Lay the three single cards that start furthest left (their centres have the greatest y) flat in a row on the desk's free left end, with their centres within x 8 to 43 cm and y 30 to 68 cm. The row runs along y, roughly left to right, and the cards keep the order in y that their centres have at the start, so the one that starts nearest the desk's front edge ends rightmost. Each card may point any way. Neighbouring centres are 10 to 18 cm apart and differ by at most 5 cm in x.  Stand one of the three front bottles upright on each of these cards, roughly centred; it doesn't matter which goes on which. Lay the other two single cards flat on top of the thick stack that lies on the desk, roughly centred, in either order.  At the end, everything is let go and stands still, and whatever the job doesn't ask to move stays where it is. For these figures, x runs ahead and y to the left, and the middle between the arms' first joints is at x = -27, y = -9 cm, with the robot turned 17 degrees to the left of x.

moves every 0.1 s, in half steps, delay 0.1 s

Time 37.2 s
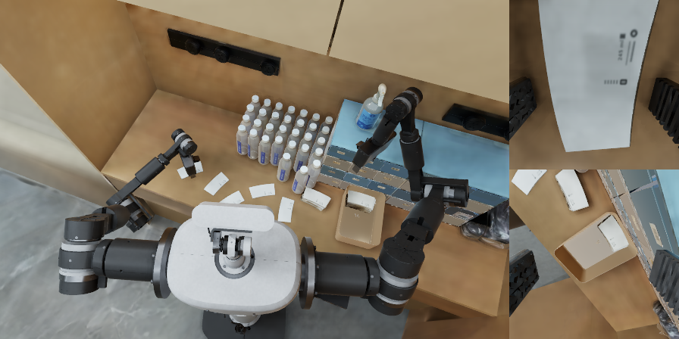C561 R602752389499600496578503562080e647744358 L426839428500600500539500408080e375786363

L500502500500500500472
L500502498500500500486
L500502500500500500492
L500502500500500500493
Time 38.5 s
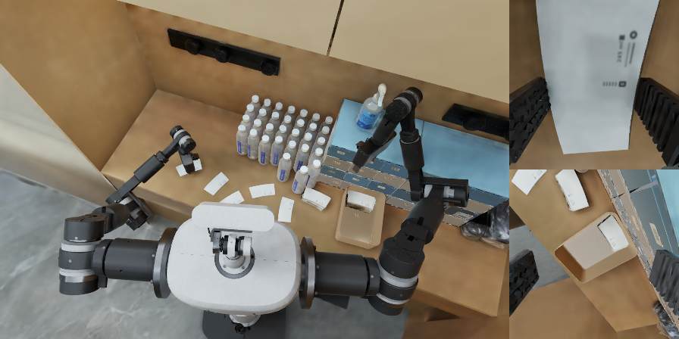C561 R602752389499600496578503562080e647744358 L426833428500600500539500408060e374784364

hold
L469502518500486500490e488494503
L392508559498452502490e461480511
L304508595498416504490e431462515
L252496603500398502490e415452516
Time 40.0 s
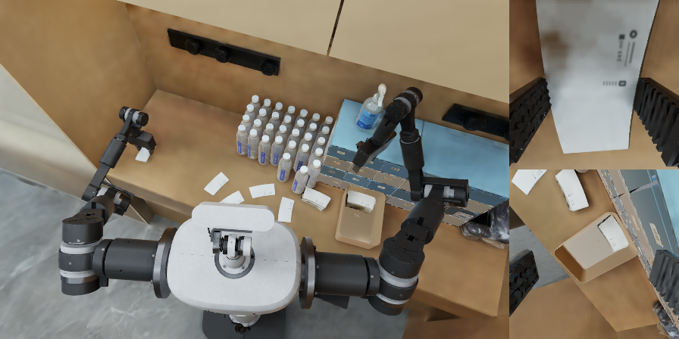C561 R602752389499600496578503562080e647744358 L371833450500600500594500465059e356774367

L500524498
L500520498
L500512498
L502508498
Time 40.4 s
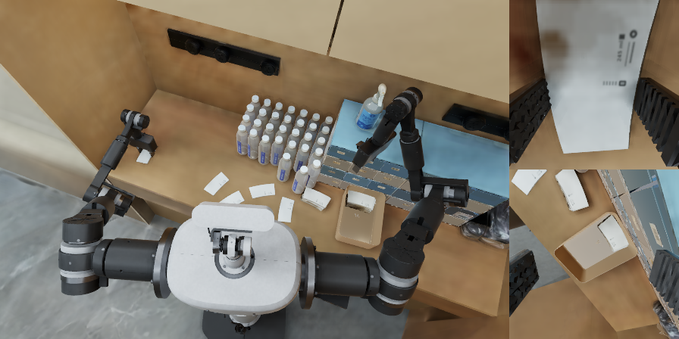C561 R602752389499600496578503562080e647744358 L371838450500600500594500466059e357775366

L502508500
L500506500500500500521
L500502500500500500521
L500502500500500500510
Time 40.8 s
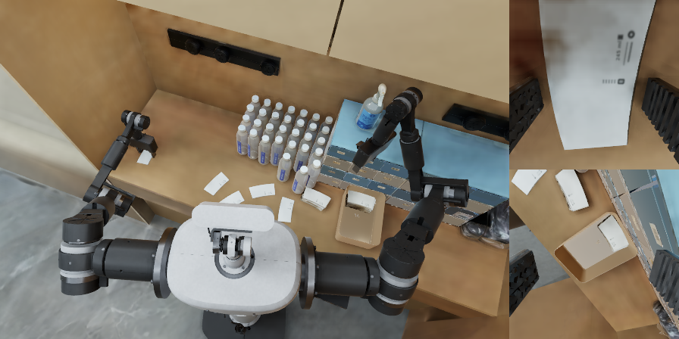C561 R602752389499600496578503562080e647744358 L371839450500600500594500466075e357775366

hold
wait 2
L500488498
L500476500
L500472502
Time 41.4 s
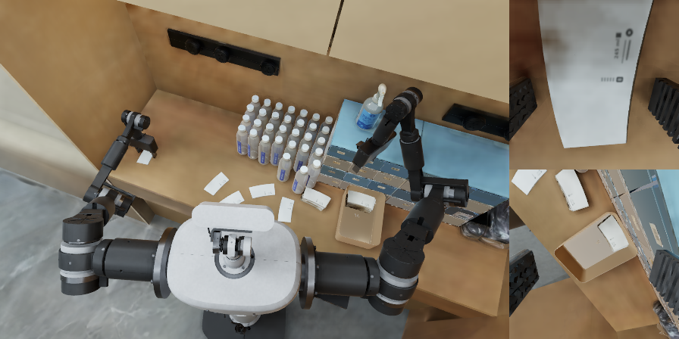C561 R602752389499600496578503562080e647744358 L371838450500600499594500465080e357775366

L500472502
L500470502
L500482502
L498494502
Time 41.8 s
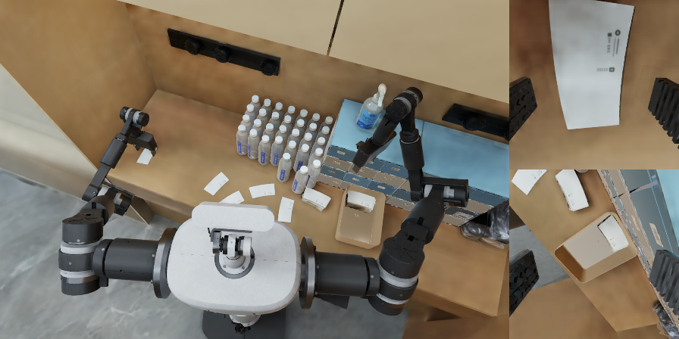C561 R602752389499600496578503562080e647744358 L371833450500600499594500465080e356774367

hold
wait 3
L522502497500502500500e506504500
L577508485500508502500e524512502
L648514466498516504500e546520505
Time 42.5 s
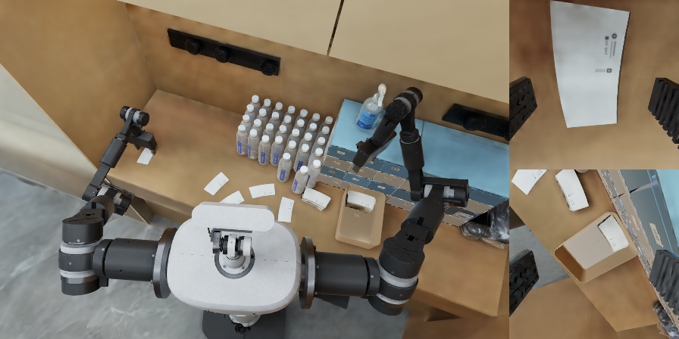C561 R602752389499600496578503562080e647744358 L375832450499600500593501464080e358774367

L711516442496524502500e569524507
L741510416498530500500e581526507
L751504389500532500500e588528502
L736496370502532498500e590526498
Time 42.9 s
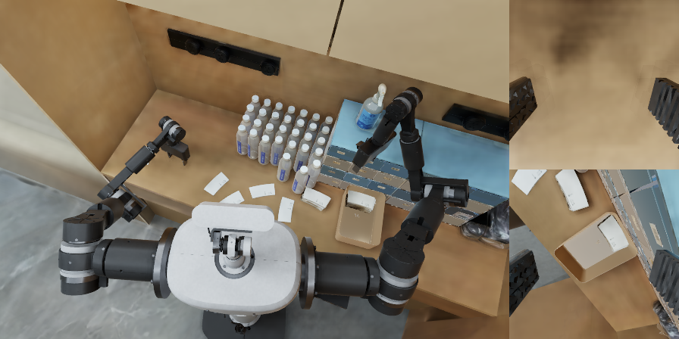C561 R602752389499600496578503562080e647744358 L418834436497600499587502450080e371779369

L704488368502530496500e582522495
L653486388500522494500e566514494
L590490430500514496500e540508495
L536496472500506498500e516504499
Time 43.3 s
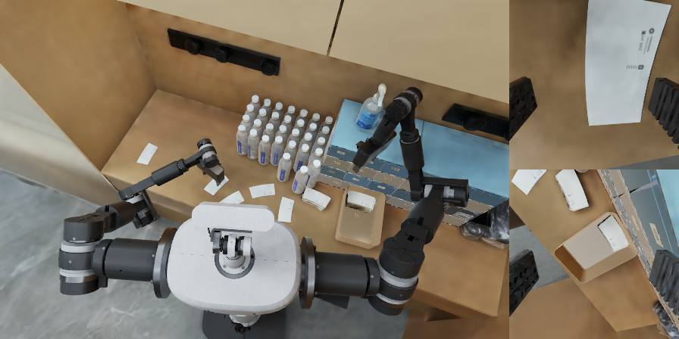C561 R602752389499600496578503562080e647744358 L456832412499600499576500435080e386783368

L508500493
hold
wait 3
L502506500
L500512500
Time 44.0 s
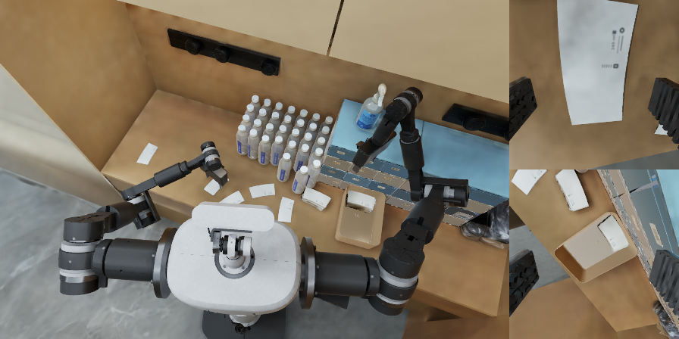C561 R602752389499600496578503562080e647744358 L458832410500600499575500434080e388783367

L500512500e516522477
L500512498e522526470
L508512493
L504510498
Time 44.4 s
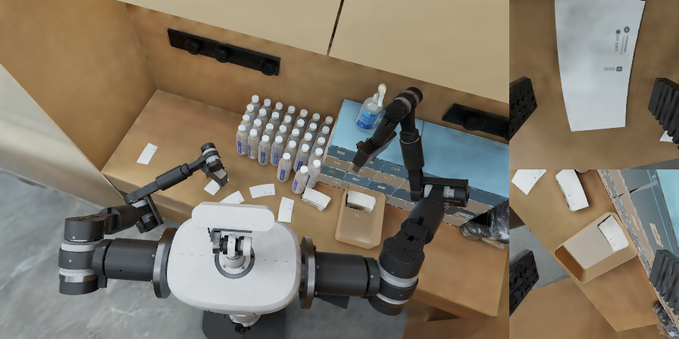C561 R602752389499600496578503562080e647744358 L458834410500600500576500434080e390786364

L500510500
L500508500e517516479
L500508500e520518477
L506508494
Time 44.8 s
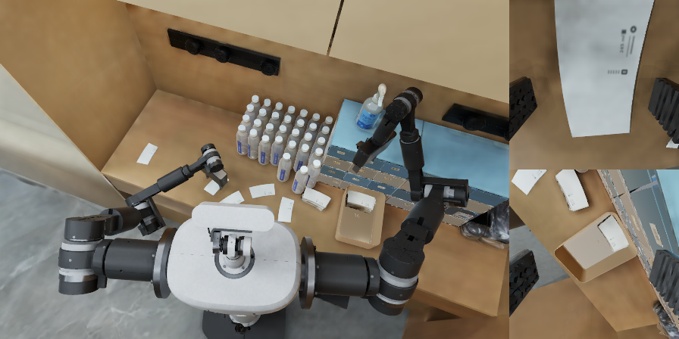C561 R602752389499600496578503562080e647744358 L458836410499600500575500434080e391788362

L502506498
L502506500
L500506500
L500504500e511510485
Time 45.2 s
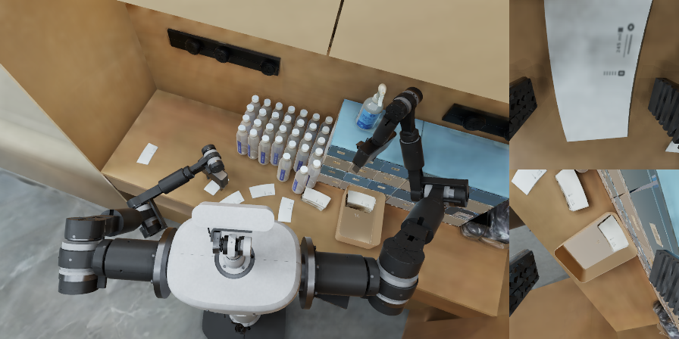C561 R602752389499600496578503562080e647744358 L458837409500600499576500435080e392789360

L500504500e513512485
L504506496
L502506498
L500504500
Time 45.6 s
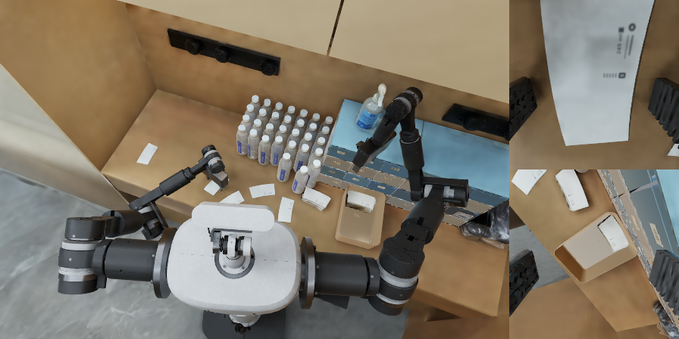C561 R602752389499600496578503562080e647744358 L458838409500600499576500435080e394791359

L500504500
L500506500
L500506500
hold
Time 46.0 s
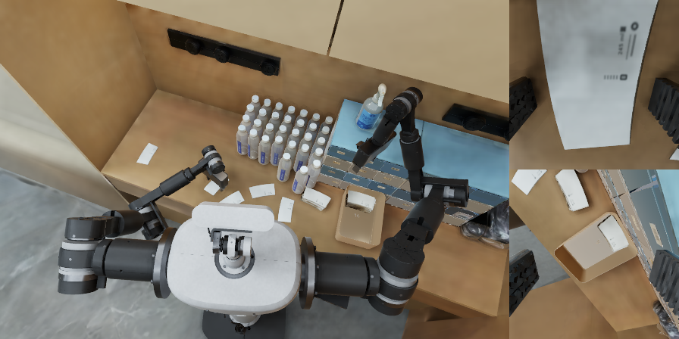C561 R602752389499600496578503562080e647744358 L458839409500600499576500435080e394791358

Le507506491
Le507506491
hold
hold
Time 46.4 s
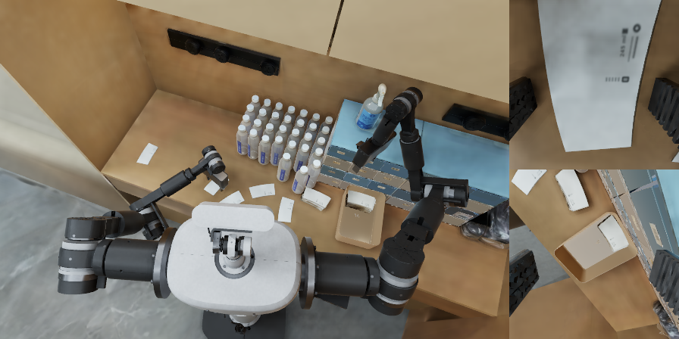C561 R602752389499600496578503562080e647744358 L458840410500600500575500434080e395791358

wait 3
L500502500
L500502500500500500472
L500502500500500500472
L504498500502500500487
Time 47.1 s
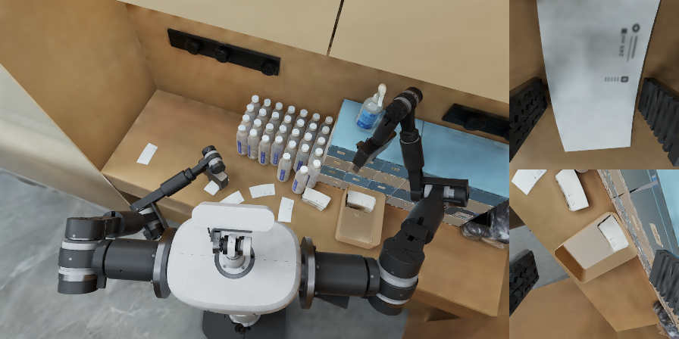C561 R602752389499600496578503562080e647744358 L458839410500600500576500434060e395792357

L500496498500500500493
L500498498500500500493
L500500502500500500493
L500488502
L500476500
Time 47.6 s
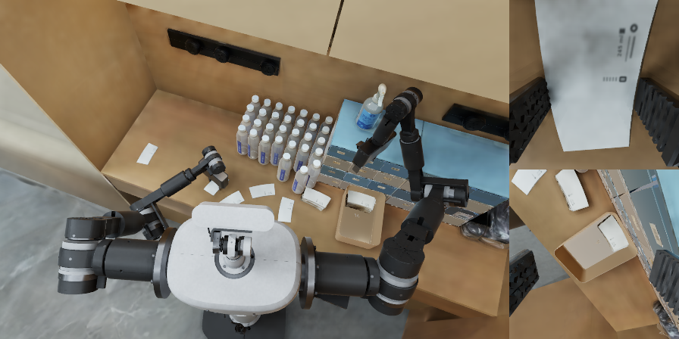C561 R602752389499600496578503562080e647744358 L458839409500600499575500434060e395792357

L500470502
L500470502
L502470502
L502482502
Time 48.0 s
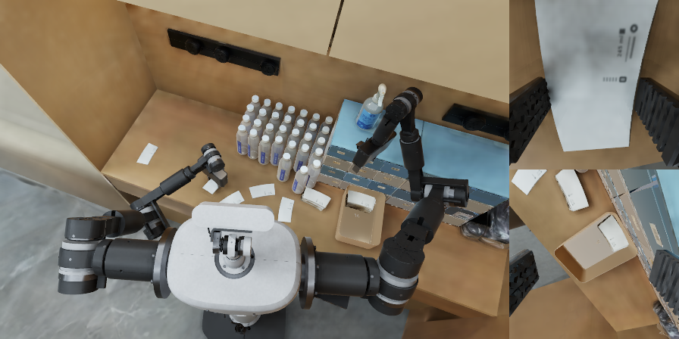C561 R602752389499600496578503562080e647744358 L458834409499600499575500434060e395791359

L502494502
hold
hold
L477502518500496500490e488498503
L414510558500484502490e460496507
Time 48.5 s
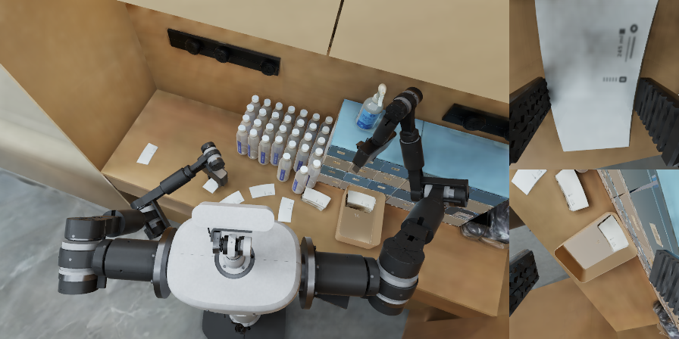C561 R602752389499600496578503562080e647744358 L458832410500600499576500435060e394790359

L338512601498470504490e431490511
L287506616498460502490e411482514
L269496612502458500490e404478510
L291490586502464500490e418478505
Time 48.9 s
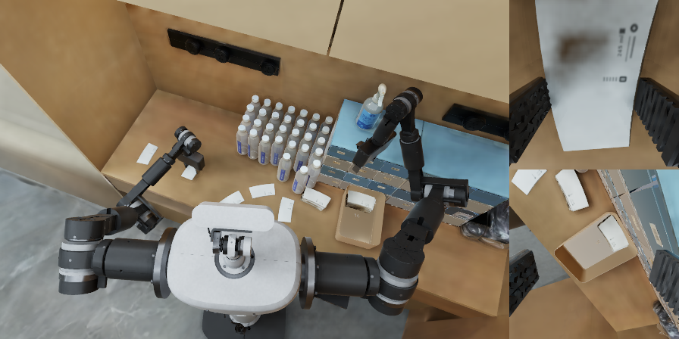C561 R602752389499600496578503562080e647744358 L424834429499600498588500453059e382788361

L361488551502476500490e448484503
L443492520502490500490e478494501
L486498503
hold
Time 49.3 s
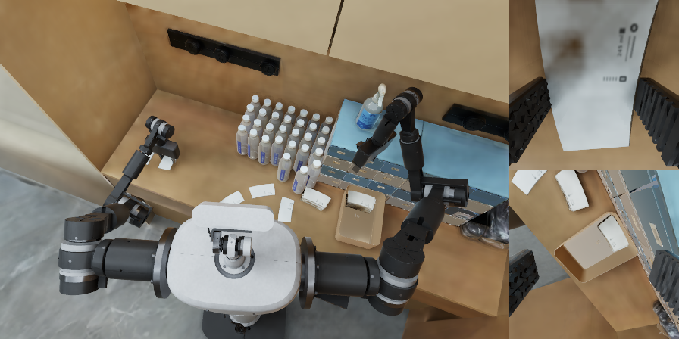C561 R602752389499600496578503562080e647744358 L400832438500600499594500466059e372785362

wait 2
L500512500
L500522500
L500524500
L500524498
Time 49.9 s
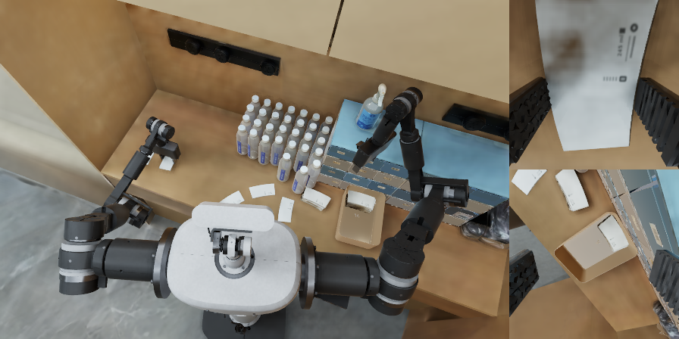C561 R602752389499600496578503562080e647744358 L400834439500600500594500466059e372786361

L500520498
L500512498
L500508498
L500510500
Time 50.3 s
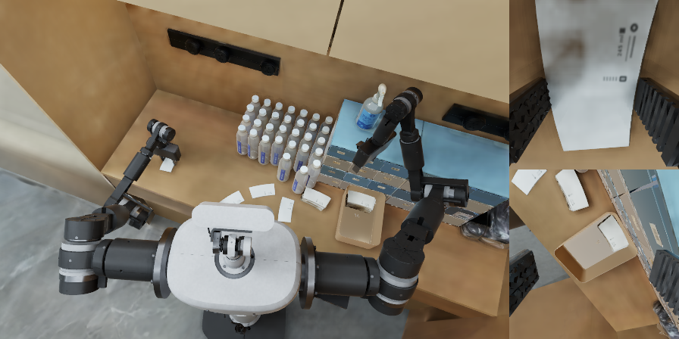C561 R602752389499600496578503562080e647744358 L400838439500600500594500466059e372786360

L500506500500500500521
L500502498500500500521
L500502498500500500510
hold
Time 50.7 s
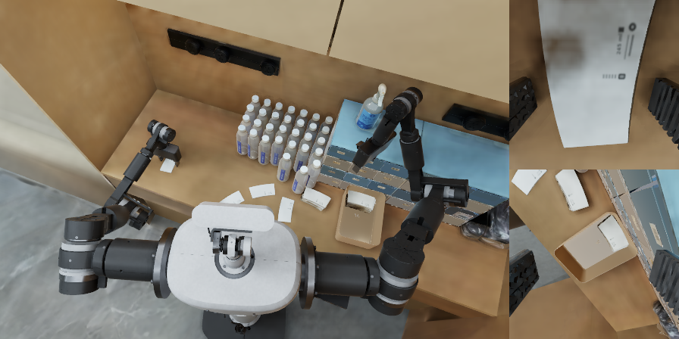C561 R602752389499600496578503562080e647744358 L400839439500600500594500466080e372787360

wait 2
L500488500
L500476500
L500470502
L500470504
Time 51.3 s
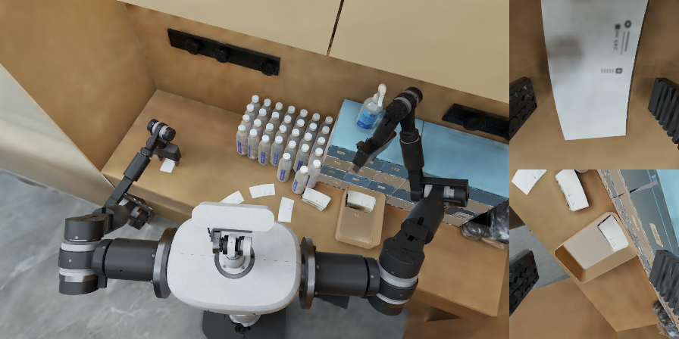C561 R602752389499600496578503562080e647744358 L400836438500600500594500465080e372786360

L500470502
L500482502
L500496502
hold
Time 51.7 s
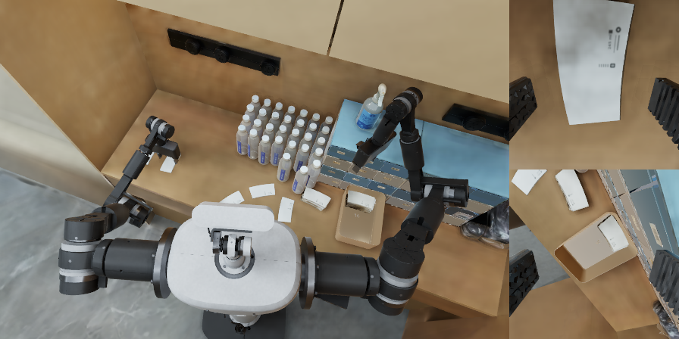C561 R602752389499600496578503562080e647744358 L400832438500600500594500465080e372785362

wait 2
L514502495498502500500e504500502
L551506481498510502500e518504501
L598510461498520502500e534510498
L644512438498530502500e548514497
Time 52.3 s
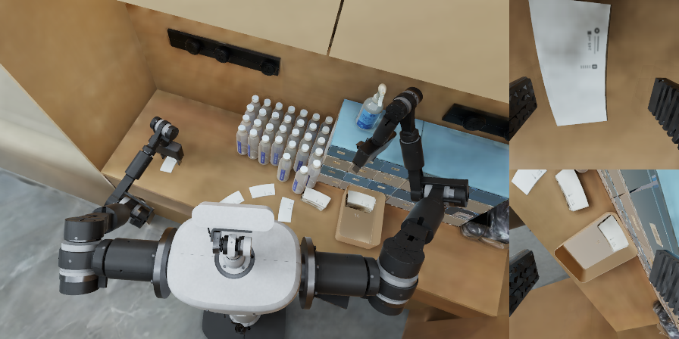C561 R602752389499600496578503562080e647744358 L407832436499600499592501461080e375786362

L669512415498536502500e560516494
L685508393498540500500e569518489
L686502377500542498500e573518487
L673496366500542498500e573516485
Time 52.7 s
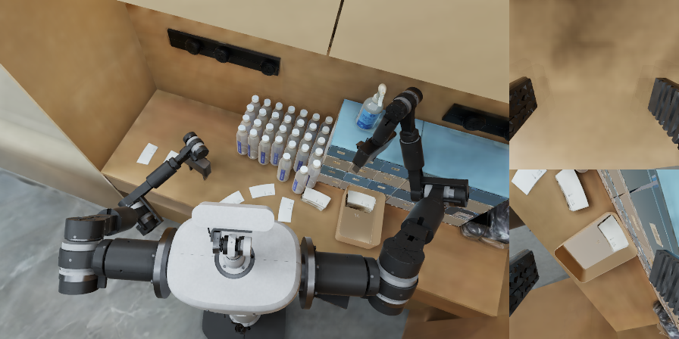C561 R602752389499600496578503562080e647744358 L442834417497600499579501438080e387789361

L649490368500540498500e569512485
L624486379502534496500e559508484
L592488406502526496500e545506487
L552492442500516498500e528504492
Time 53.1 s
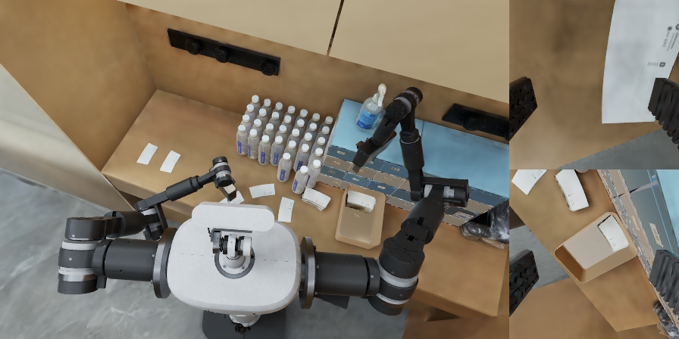C561 R602752389499600496578503562080e647744358 L471832392499600500560501420080e399791358

L520496477e512502495
L506500496
hold
hold
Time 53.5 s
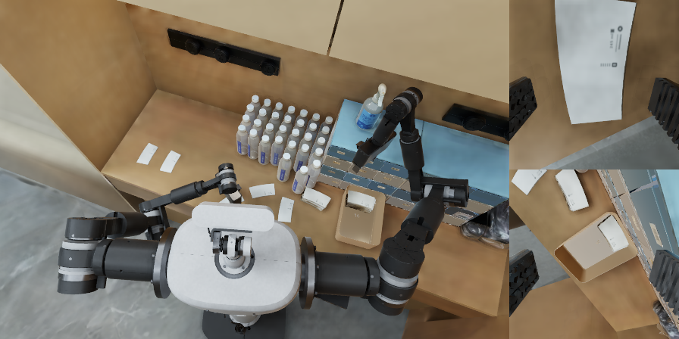C561 R602752389499600496578503562080e647744358 L476832387499600500556500417080e403792357

hold
L500506500
L500512500
L500512500e514520469
L500512500e522522462
L506512494
L502510498
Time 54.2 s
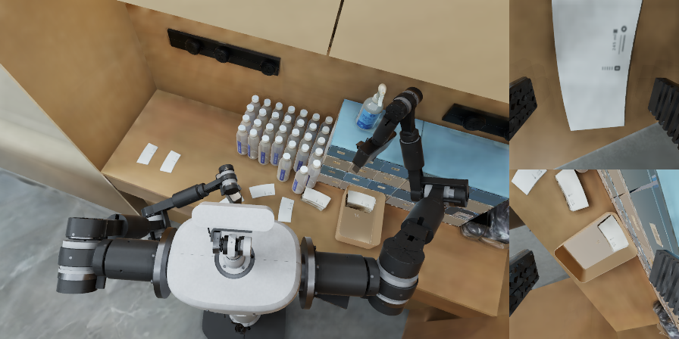C561 R602752389499600496578503562080e647744358 L476834387499600500556500417080e405794352

L500510500
L500508500e514514475
L500506500e518514471
L506506496
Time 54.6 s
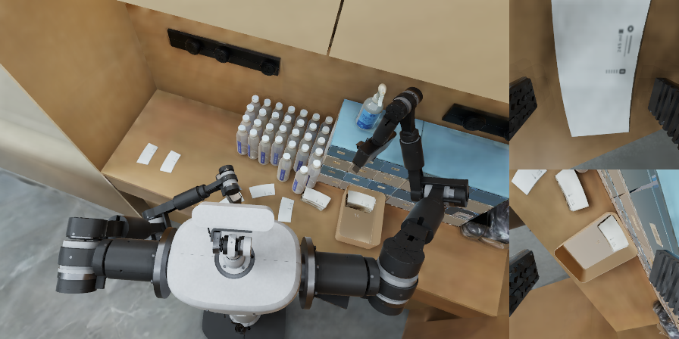C561 R602752389499600496578503562080e647744358 L476836387499600500556501417080e406796350

L502506498500498498500
L500506500
L500506500
L500506500e511506485
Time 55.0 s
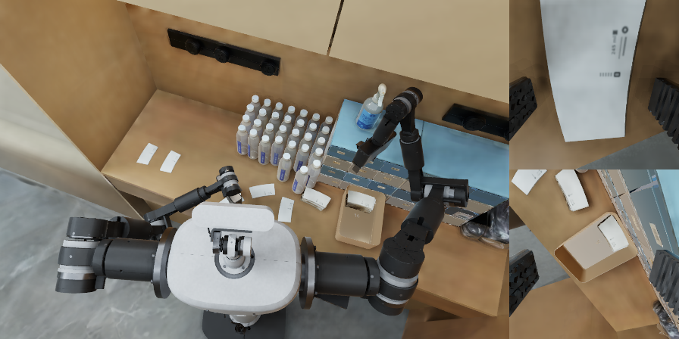C561 R602752389499600496578503562080e647744358 L476837387500600500557500418080e407797348

L500504500e513506483
L504506496
L502506500
L500504500
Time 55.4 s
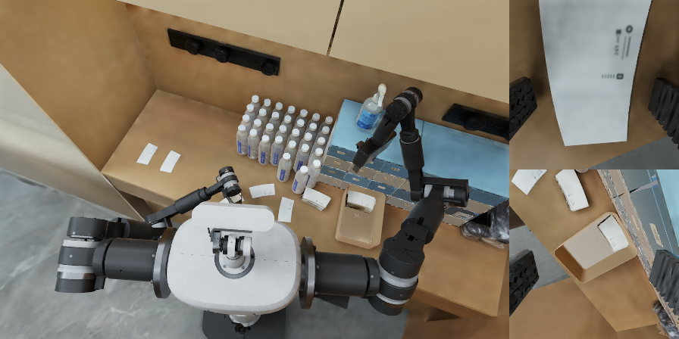C561 R602752389499600496578503562080e647744358 L476838387500600500557500418080e408798346

L500504500
L500506500
L500506500
Le507504491
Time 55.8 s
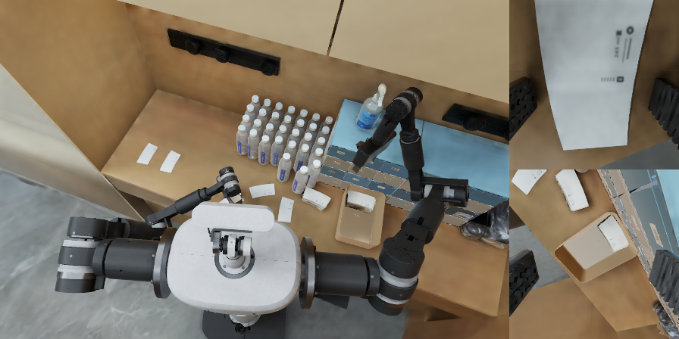C561 R602752389499600496578503562080e647744358 L476839387500600500557500418080e408798345

Le509502491
hold
hold
hold
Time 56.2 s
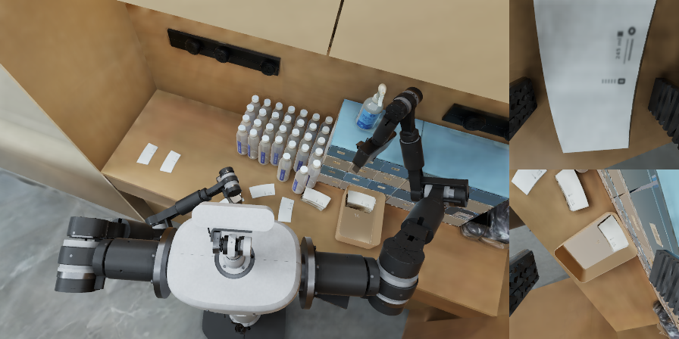C561 R602752389499600496578503562080e647744358 L476839387500600500557500418080e409798344

hold
L500502500
L500502500500500500472
L498502500500500500472
L500502500500500500487
L500500500500500500493
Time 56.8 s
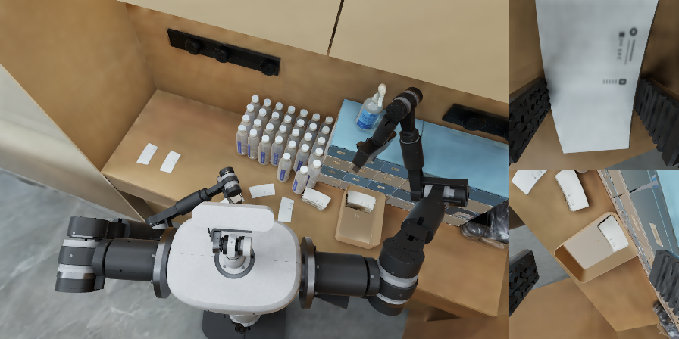C561 R602752389499600496578503562080e647744358 L477840387500600500557500418060e409798344

L500500500500500500493
L500500500500500500493
L500488500
L500476500
L502472500
L502470502
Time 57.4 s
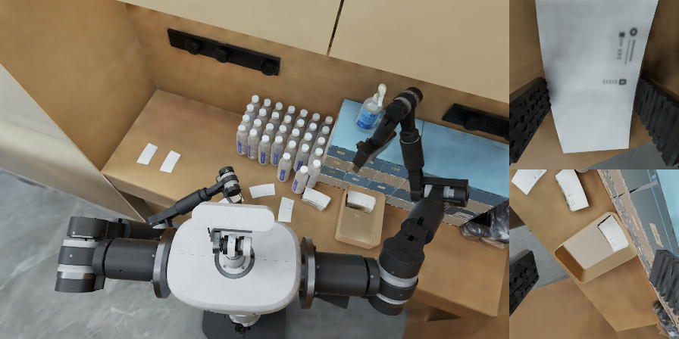C561 R602752389499600496578503562080e647744358 L476837387499600500557500418060e409798344

L502470502
L502482502
L502496502
hold
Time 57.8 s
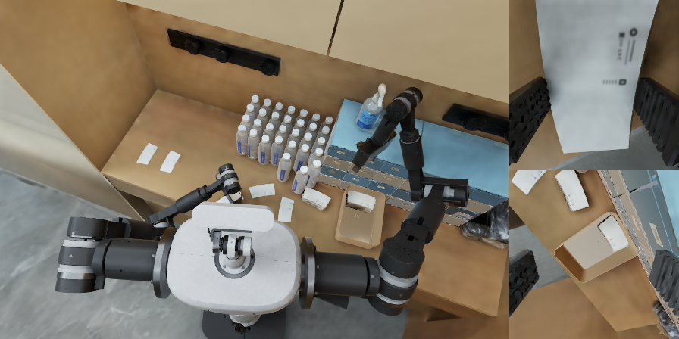C561 R602752389499600496578503562080e647744358 L476833387500600500556500417060e411797346

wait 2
L489500513500494502490e498498504
L459504549498482502490e483494515
L422508589498468502490e466490526
L386508618500456504490e452486533
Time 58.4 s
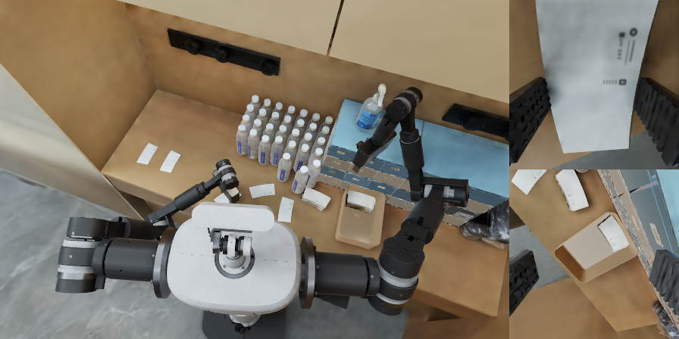C561 R602752389499600496578503562080e647744358 L471833393499600499564500423060e409796348

L362502629500448502490e444484536
L352494628502446500490e442480538
L361490610502452500490e448480532
L383488584502460500490e460482527
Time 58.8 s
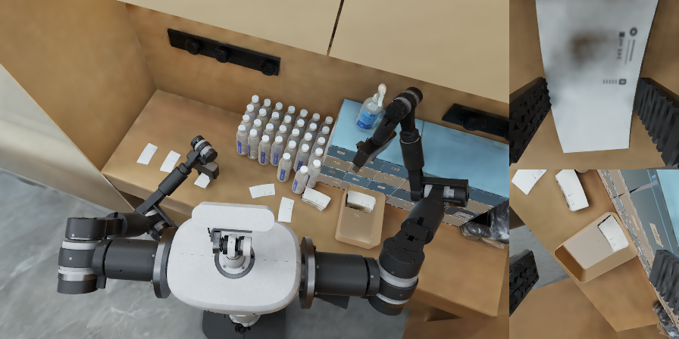C561 R602752389499600496578503562080e647744358 L443834419499600499587500451059e398793354

L427490549502476498490e475488516
L469496520500490498490e488496505
L494498504
hold
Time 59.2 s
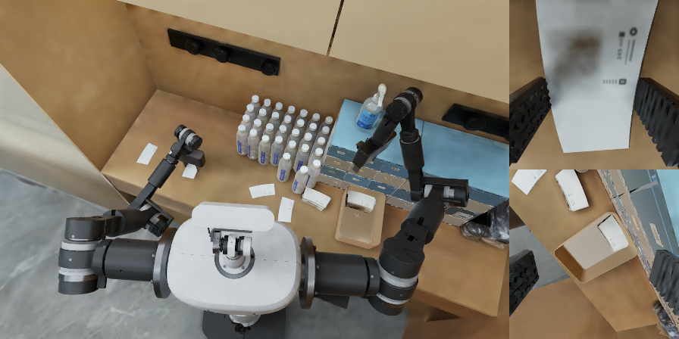C561 R602752389499600496578503562080e647744358 L430832428500600499594500465059e393791357

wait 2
L500512500
L500524500
L498528498
L498524498
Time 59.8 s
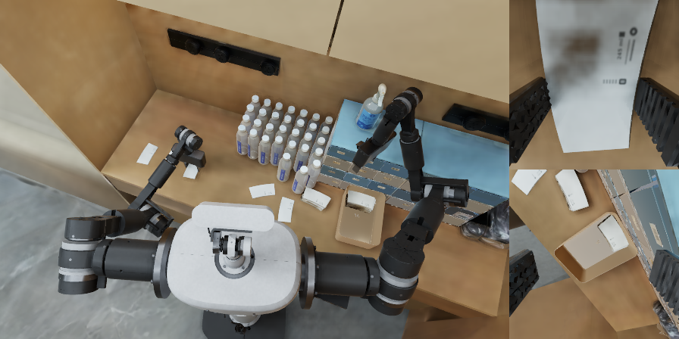C561 R602752389499600496578503562080e647744358 L431835428501600500594499466059e393791357

L500518498
L500514498
L498510498
L498506500500502502521
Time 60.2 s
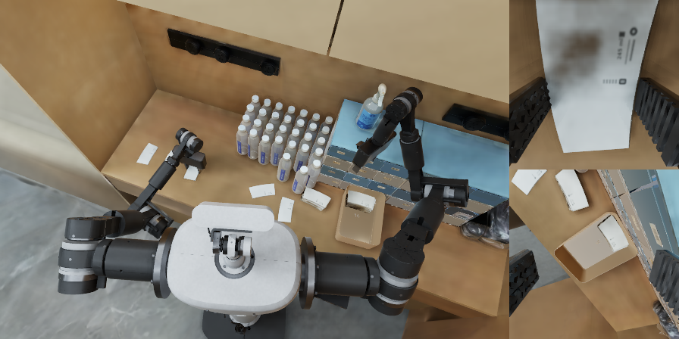C561 R602752389499600496578503562080e647744358 L431838428501600499594499466059e393792356

L500502500500502502521
L500500500500500500510
hold
hold
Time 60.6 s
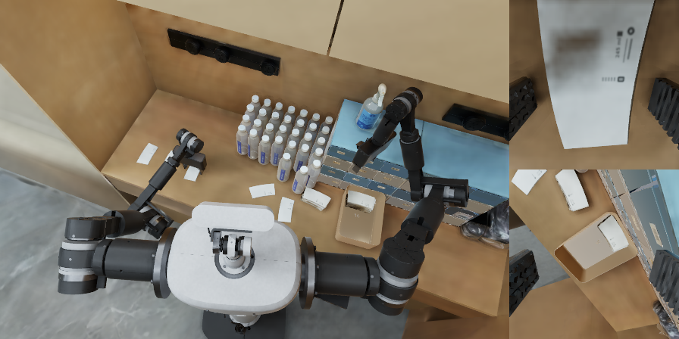C561 R602752389499600496578503562080e647744358 L430839428500600499594500465080e393792356

hold
L500488500
L500476500
L502472502e491492511
L502472502e491492513
L496470502502500500474
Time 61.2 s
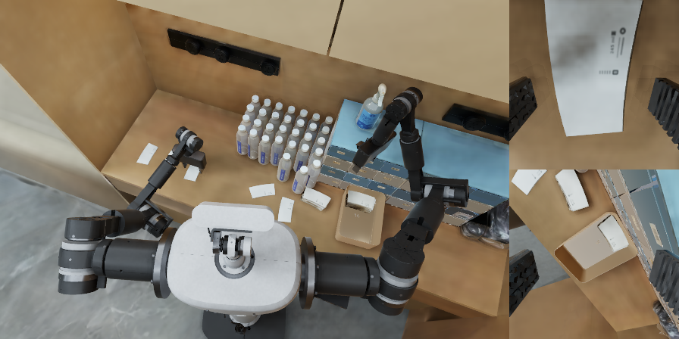C561 R602752389499600496578503562080e647744358 L430835428500600499594500465080e392791357

L500472502502500500474
L500484502500500500489
L500494502
hold
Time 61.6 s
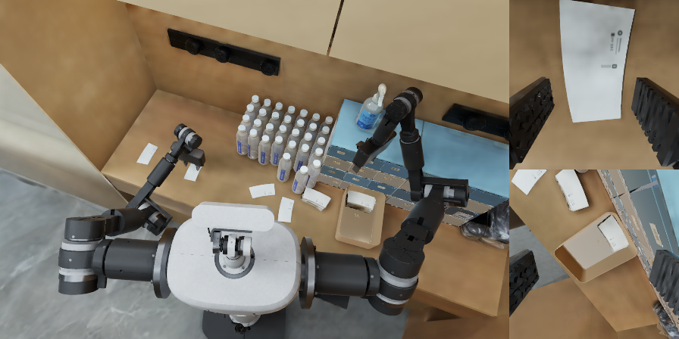C561 R602752389499600496578503562080e647744358 L430830428500600500594500465055e392790359

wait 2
L531488508504508494500e507494508
L612456529513532479500e526478526
L707406544526560462500e549456549
L779354533537580449500e567436566
